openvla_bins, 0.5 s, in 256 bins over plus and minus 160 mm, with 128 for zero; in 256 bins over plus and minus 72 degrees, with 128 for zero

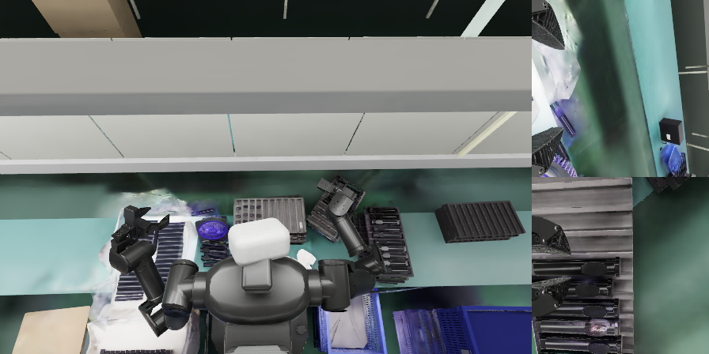R 366 151 1448, 8 29 95, 58 -79 19, 27. L -479 153 1265, 29 -40 87, 94 31 -17, 92. Camera 1440, 1 -47 -88

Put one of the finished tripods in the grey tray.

128 129 134 128 128 128 74 128 128 128 128 128 128 255
